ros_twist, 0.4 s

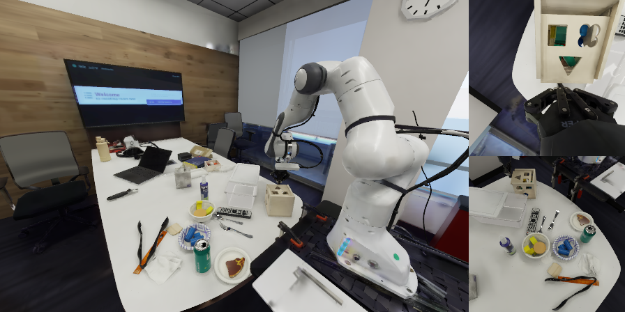R 462 -270 127, -1 1 -100, 67 74 0, 0. Camera -32 574 650, 70 -63 -34, -66 -75 2

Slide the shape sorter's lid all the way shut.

twist: {linear: {x: -0.015, y: 0.015, z: 0.006}, angular: {x: 0.00, y: -0.01, z: 0.01}}
gripper: {position: 0.000}
